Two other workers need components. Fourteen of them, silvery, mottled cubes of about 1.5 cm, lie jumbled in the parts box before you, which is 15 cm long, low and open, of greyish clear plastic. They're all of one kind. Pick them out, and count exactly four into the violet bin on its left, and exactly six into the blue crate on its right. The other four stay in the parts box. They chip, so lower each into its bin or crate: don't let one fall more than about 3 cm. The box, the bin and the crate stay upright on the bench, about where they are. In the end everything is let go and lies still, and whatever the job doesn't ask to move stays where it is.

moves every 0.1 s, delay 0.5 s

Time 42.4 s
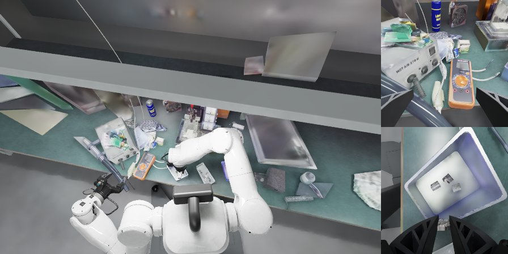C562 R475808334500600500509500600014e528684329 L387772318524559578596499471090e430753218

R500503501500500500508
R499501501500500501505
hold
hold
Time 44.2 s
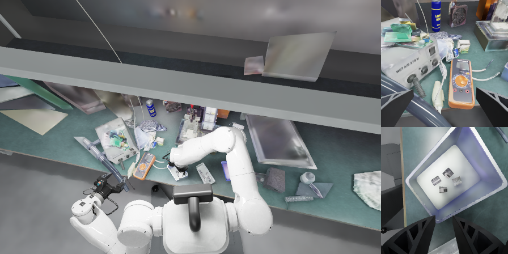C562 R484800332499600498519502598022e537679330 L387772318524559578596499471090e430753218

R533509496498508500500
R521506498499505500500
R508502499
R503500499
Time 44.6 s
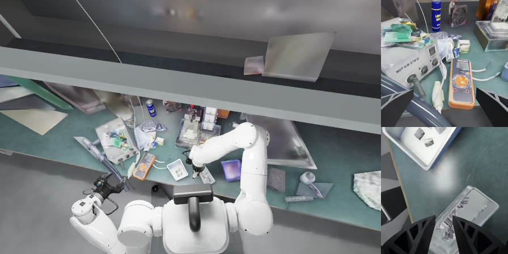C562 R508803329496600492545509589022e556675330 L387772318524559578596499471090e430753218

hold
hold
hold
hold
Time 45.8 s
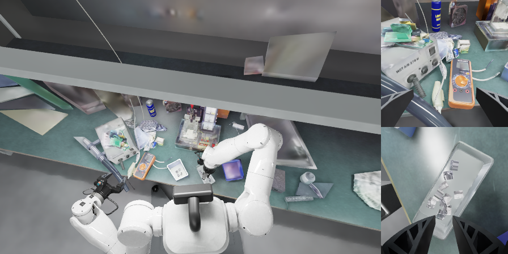C562 R518806327495600492552510585022e564677329 L387772318524559578596499471090e430753218

R500515501
R501514500
R498510502
R496506502
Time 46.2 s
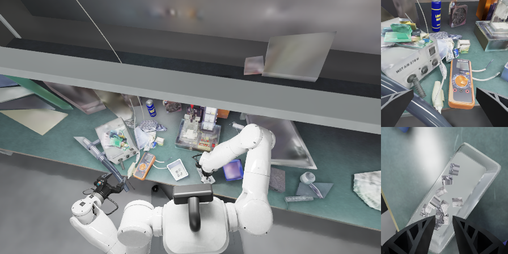C562 R516813326500600500545500589022e559681331 L387772318524559578596499471090e430753218

R496503502500500500484
R498501500499500500484
R499501500499500500493
R499500500500500500493
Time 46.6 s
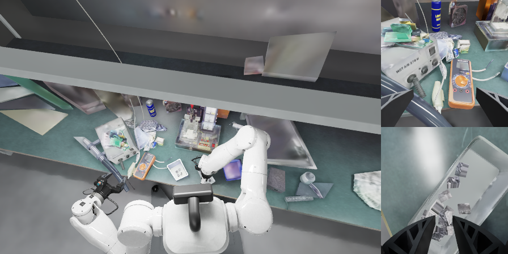C562 R516818327500600500544500590022e557686332 L387772318524559578596499471090e430753218

R499500500500500500493
hold
R499495500
R500490500
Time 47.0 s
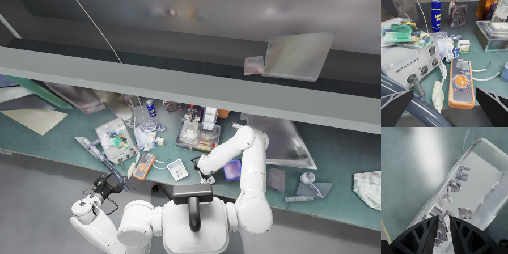C562 R515819327500600500544500590013e556687332 L387772318524559578596499471090e430753218

R501478499
R504469498
R505471498
R507478497
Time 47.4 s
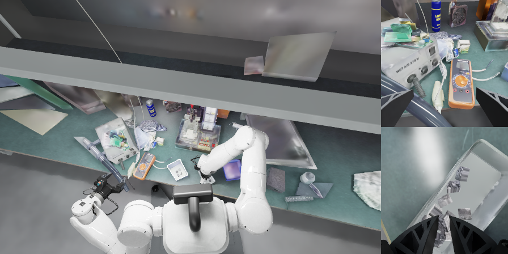C562 R515818327500600500544500590013e556685332 L387772318524559578596499471090e430753218

R505489497
R503497499
hold
hold
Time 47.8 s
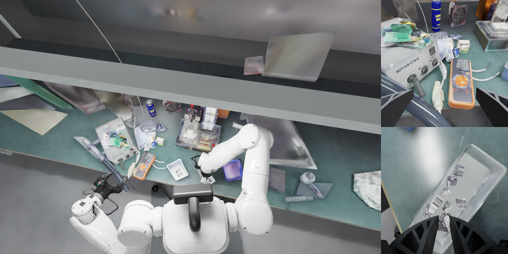C562 R516808327500600500544500590013e559679330 L387772318524559578596499471090e430753218

hold
hold
hold
hold
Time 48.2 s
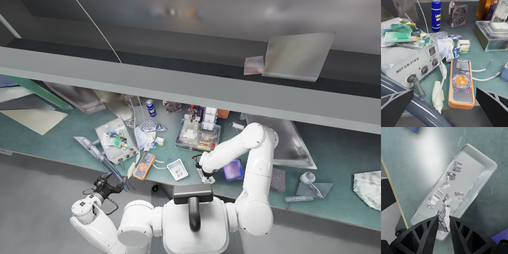C562 R518806326500600500544500590013e562675328 L387772318524559578596499471090e430753218

hold
R507497502
R513493505
R529487510
R542482514500501500490
R556483518
R562485520501503500490
R566494520500504499490e546493473
R564502520500503500490e539501477
R551521518
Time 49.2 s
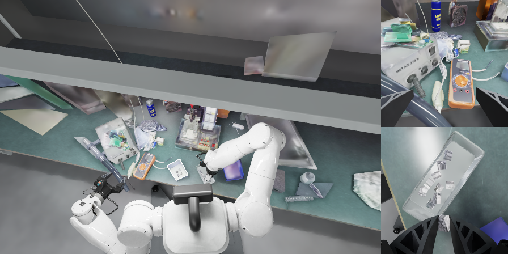C562 R528801329500600500544501590013e570670324 L387772318524559578596499471090e430753218

R539536514
R521545505
R510547502
R501534501
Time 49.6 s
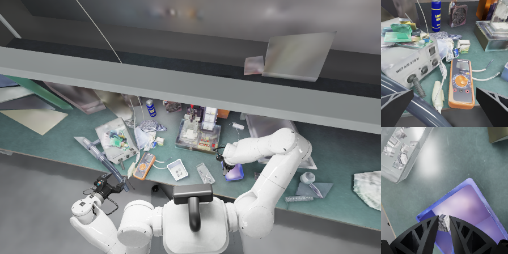C562 R553798336499600500545501589013e584667316 L387772318524559578596499471090e430753218

R500521501e500520505
R499509503500500500514e502510501
R500503501500501500507
R499500502501500500505
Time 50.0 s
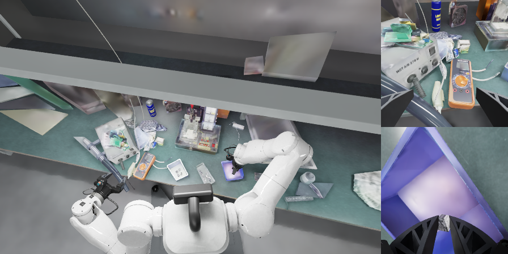C562 R564815338499600500547500588013e588676317 L387772318524559578596499471090e430753218

hold
hold
hold
hold
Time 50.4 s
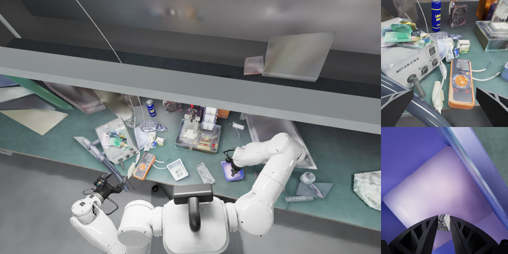C562 R564820339500600500547500588021e587682319 L387772318524559578596499471090e430753218

R500493501
R500486501
R499468500
R498454498
R485453493501505500500
R474459486502509499500
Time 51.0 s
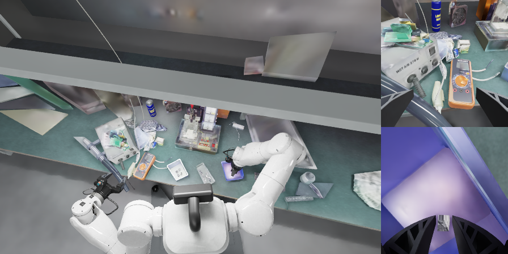C562 R564819339500600500547500588021e588680318 L387772318524559578596499471090e430753218

R456476476502513499500
R444490472503517499500e496515510
R440504466502518498500e480526525
R439511466503519498500
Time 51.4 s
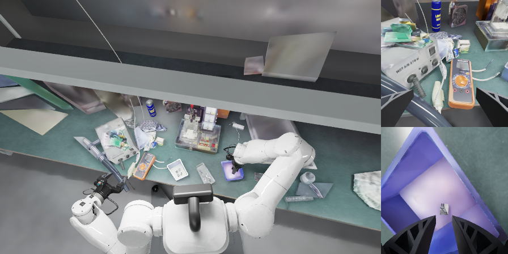C562 R562804338501600501550499587021e590673315 L387772318524559578596499471090e430753218

R447517469502515498500
R453519471500511498500
R468515482500507498500
R479510489
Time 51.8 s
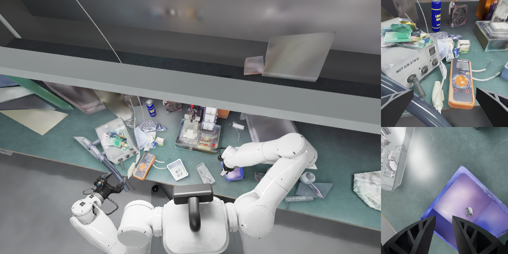C562 R542798329504600505571493570021e587673316 L387772318524559578596499471090e430753218

R491505496
R497502499
hold
hold
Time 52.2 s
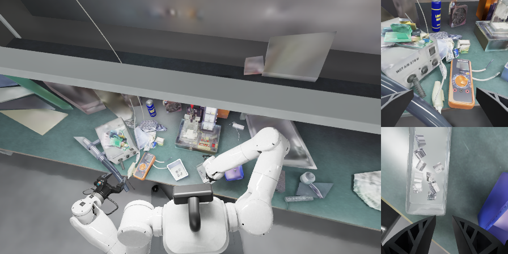C562 R523805319508600505582490556021e573683327 L387772318524559578596499471090e430753218

hold
hold
R500503502
R499507504
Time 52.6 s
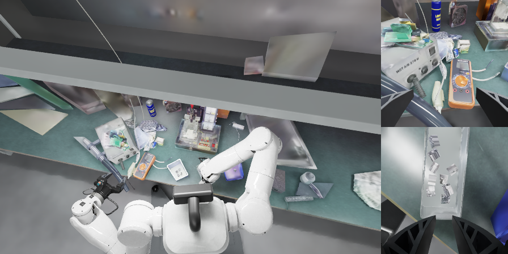C562 R521806318508599506582490556021e569686329 L387772318524559578596499471090e430753218

R498516506
R498523508
R501525505
R502524503
R503519501
R503515501
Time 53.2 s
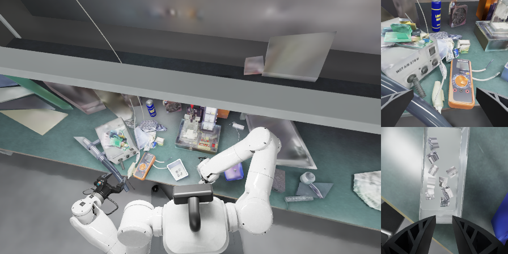C562 R520809320508599506582490556021e568688330 L387772318524559578596499471090e430753218

R502511501
R502509500
R501505500500501500485
R501502500500501500485
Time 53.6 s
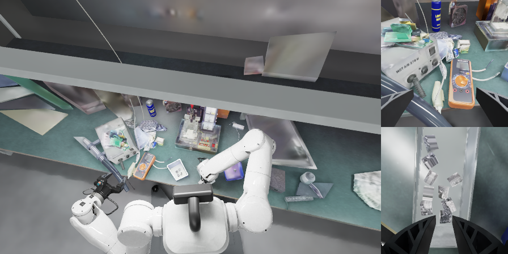C562 R520818321509599506582490556021e565694331 L387772318524559578596499471090e430753218

R500501500500500500492
R500501500500500500493
R501500500500500500493
hold
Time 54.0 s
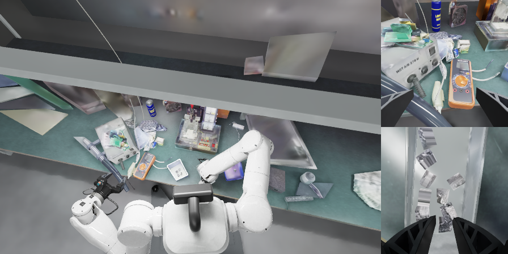C562 R521822321509599506583490555014e565697331 L387772318524559578596499471090e430753218

R500496500
R500492500
R499485499
R498480498
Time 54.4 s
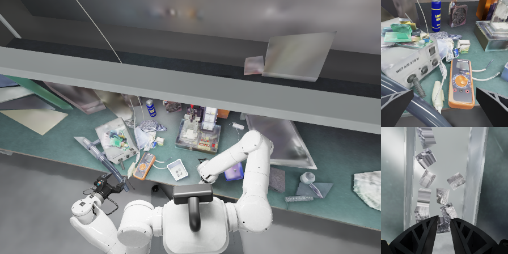C562 R521822321509599506583490555014e565697331 L387772318524559578596499471090e430753218

R498472496
R500467493
R501474493
R502483493
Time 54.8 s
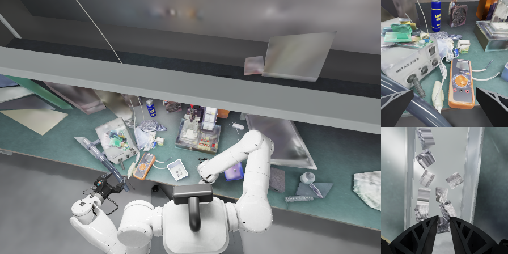C562 R521819321509599506583490555014e566694330 L387772318524559578596499471090e430753218

R501492496
R500497499
hold
hold
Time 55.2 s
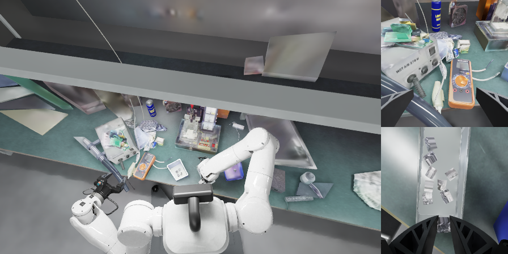C562 R521808319509599506583490555014e568688330 L387772318524559578596499471090e430753218

R506495502500499500490
R512492504500498500490
R528486510499492501490
R541481514498487502490
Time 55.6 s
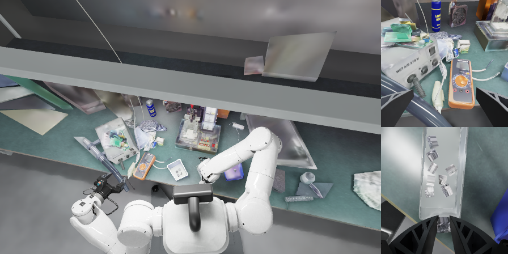C562 R521806318509599506583490555014e571685328 L387772318524559578596499471090e430753218

R555481519498484503490
R561484520497480503490
R564494520496481502490
R562503522497483502490
R551523518498490501490
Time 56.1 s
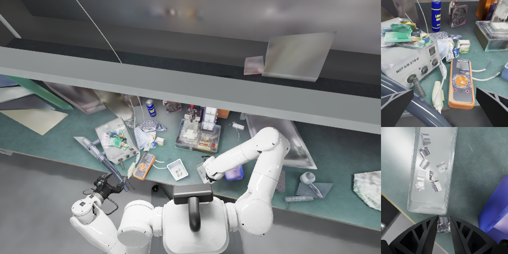C562 R531801322506600505575492565014e580680322 L387772318524559578596499471090e430753218

R537539513499495500490
R520547503498497499490
R509546500
R501533500e495527511
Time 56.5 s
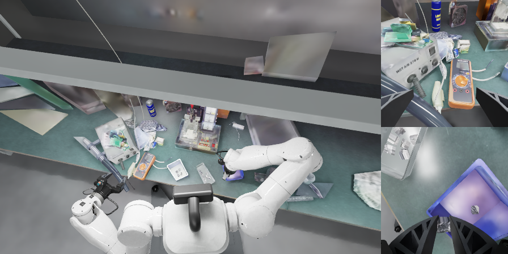C562 R555798329500600501551499586014e596674310 L387772318524559578596499471090e430753218

R501521500e499519505
R500509502501501500514
R500503501500500500507
hold
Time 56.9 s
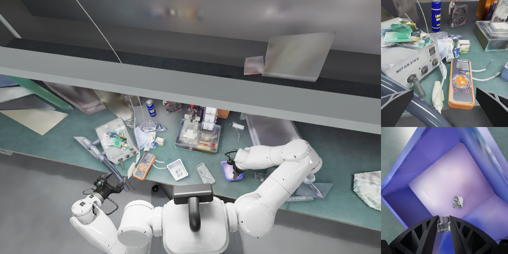C562 R564815332500600500547500588014e597680311 L387772318524559578596499471090e430753218

hold
hold
hold
R500493501
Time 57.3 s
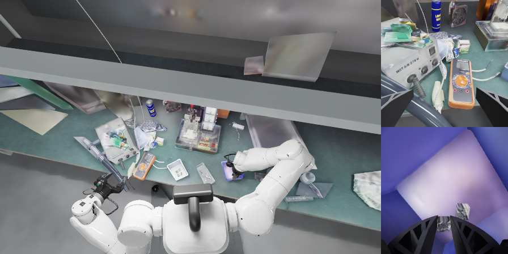C562 R565821332500600500547500588022e596686313 L387772318524559578596499471090e430753218

R500486501
R499468499
R497454497
R483453497501500499500
R472457494501500498500
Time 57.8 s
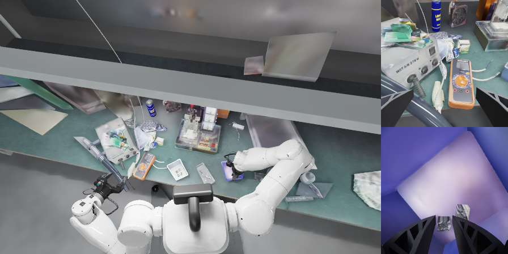C562 R565820332500600500547500588021e597684312 L387772318524559578596499471090e430753218

R453473489502498497500
R441488488502498495500
R434504482500496494500
R433511485501495494500e427511548
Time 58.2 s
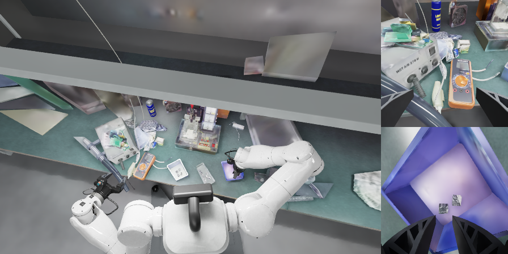C562 R563804332502600500548499588021e598677309 L387772318524559578596499471090e430753218

R441517486501496495500e426514539
R449519489502496495500
R465516491501498497500
R477510494
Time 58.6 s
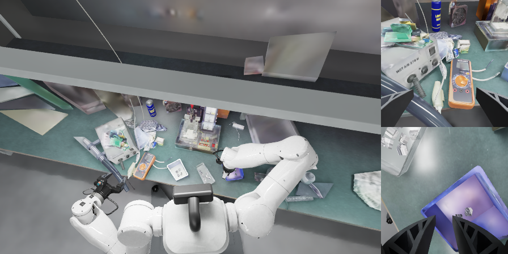C562 R542798329509600502547494588021e587676316 L387772318524559578596499471090e430753218

R491504499
R497501500
hold
hold
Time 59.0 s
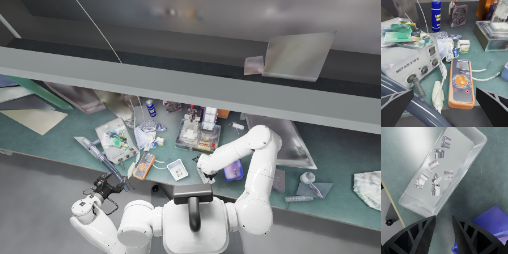C562 R521805324515599504543490590021e565682329 L387772318524559578596499471090e430753218

hold
R499504501
R497507502
R496515503
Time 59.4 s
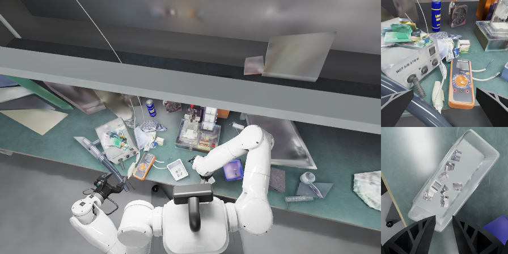C562 R519806324515599504543490590021e560685331 L387772318524559578596499471090e430753218

R496522504500498500500
R500525502
R503523501
R504518501
R503514501
R503510500
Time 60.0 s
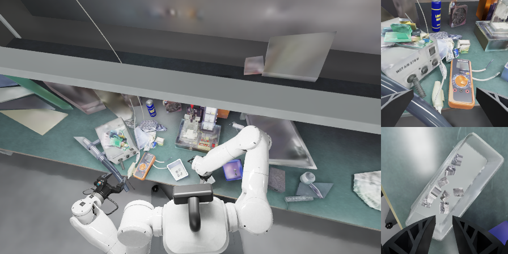C562 R517811326515599504542490590021e559688332 L387772318524559578596499471090e430753218

R503508500
R502505500500500500485
R501503500500500500485
R500501500500500500493
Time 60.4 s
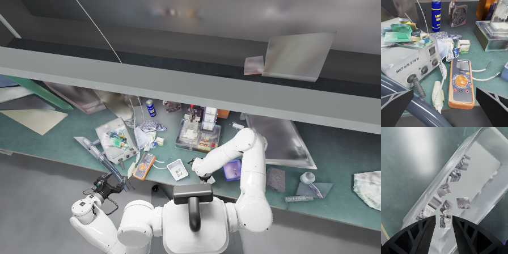C562 R518819326515599504542490590021e557694332 L387772318524559578596499471090e430753218

R500501500500500500494
R501501500500500500494
R501501500500500500494
R500497500
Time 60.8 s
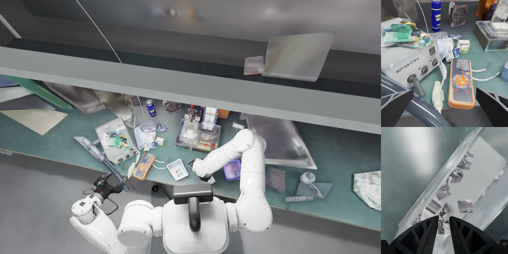C562 R519821326515599504542490590012e557695332 L387772318524559578596499471090e430753218

R499493499
R498485499
R497480499
R499473498
R501469496
R502475496
R503483497
R503492498
